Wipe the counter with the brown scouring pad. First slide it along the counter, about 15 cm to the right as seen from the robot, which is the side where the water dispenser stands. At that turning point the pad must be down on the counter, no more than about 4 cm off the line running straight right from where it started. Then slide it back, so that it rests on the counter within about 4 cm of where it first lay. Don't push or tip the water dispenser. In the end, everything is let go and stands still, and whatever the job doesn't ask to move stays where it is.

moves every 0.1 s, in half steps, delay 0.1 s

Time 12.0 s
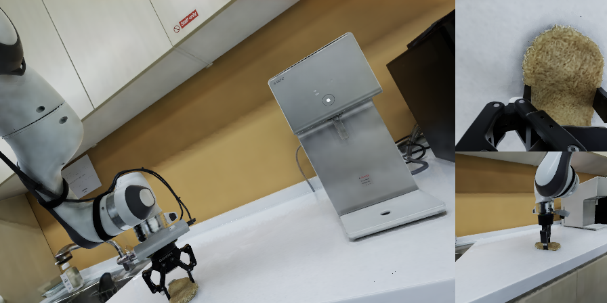C498 R432569406500600500408500460066e432433311

hold
R503500500500500500522
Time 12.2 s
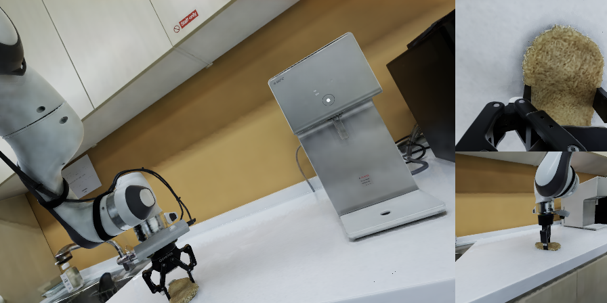C498 R432569406500600500408500460066e432434311

R503498500500500500522
R503494500500500500522
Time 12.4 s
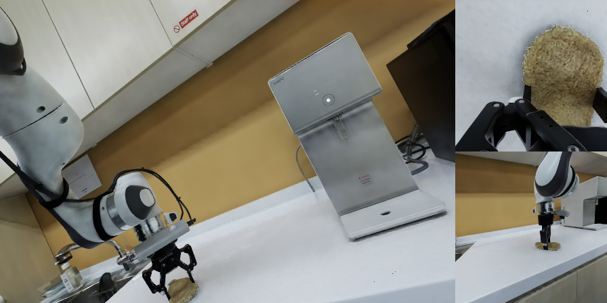C498 R432569406500600500408500460070e432434311

R503490500500500500515
R500460500500500500505
